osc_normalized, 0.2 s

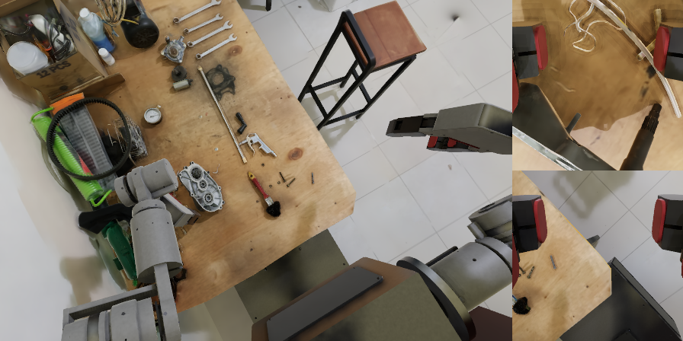R 286 -453 300, 28 -1 -96, -68 -70 -19, 106. L 474 237 22, 0 1 -100, 95 33 1, 106. Camera 292 40 1056, 15 -9 -98, -49 -87 1

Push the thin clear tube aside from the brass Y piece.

[0.000, 0.000, 0.000, 0.000, 0.000, 0.000, -1.00, 0.000, 0.000, 0.011, 0.000, 0.000, 0.000, -1.00]
